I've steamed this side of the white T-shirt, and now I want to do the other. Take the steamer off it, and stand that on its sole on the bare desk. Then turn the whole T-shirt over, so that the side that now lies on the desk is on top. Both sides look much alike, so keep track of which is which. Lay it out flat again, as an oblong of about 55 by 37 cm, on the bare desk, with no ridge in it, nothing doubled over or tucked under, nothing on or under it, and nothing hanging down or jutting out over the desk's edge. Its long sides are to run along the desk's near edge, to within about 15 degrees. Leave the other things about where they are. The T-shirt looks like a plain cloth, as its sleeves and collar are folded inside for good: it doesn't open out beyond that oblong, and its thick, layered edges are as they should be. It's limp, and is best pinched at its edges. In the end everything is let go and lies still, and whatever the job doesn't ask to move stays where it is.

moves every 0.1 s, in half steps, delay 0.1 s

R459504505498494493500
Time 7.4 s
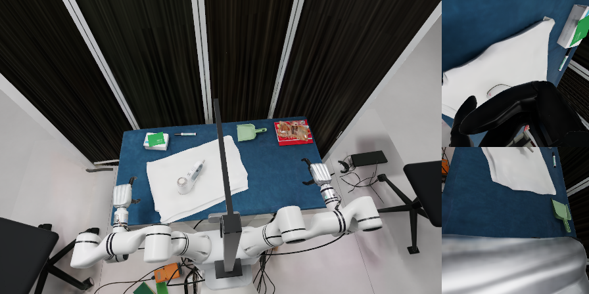C559 R594782387435568535495451587100e614712311 L388789371541572556489443582097e377723294

R416508509498488487500
R386508511497484489495
R382508513496484486495
R375508514496482486500
R375508514495482488500
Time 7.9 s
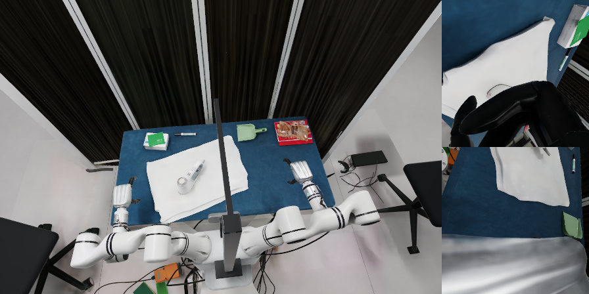C559 R568785389443578525475455586098e613713318 L388789371541572556489443582097e377723294

R375510514493482488500
R373510513494482486500
R372508511495484488500
R372508511495484488500
R372510511493482488495
